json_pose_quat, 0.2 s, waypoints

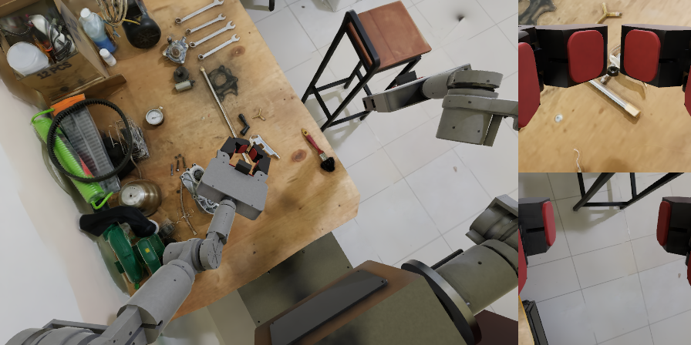R 439 -497 227, 26 -30 -92, -23 -94 24, 106. L 536 -63 121, 55 -48 -68, -80 -53 -27, 2. Camera 292 40 1056, 15 -9 -98, -49 -87 1
{"right": {"position": [0.439, -0.497, 0.227], "rotation": [0.140, 0.974, -0.098, 0.147], "gripper": 0.106}, "left": {"position": [0.536, -0.063, 0.121], "rotation": [0.067, 0.781, -0.482, 0.392], "gripper": 0.002}}

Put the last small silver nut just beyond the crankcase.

{"left": {"position": [0.536, -0.053, 0.133], "rotation": [0.060, 0.789, -0.480, 0.380], "gripper": 0.000}}
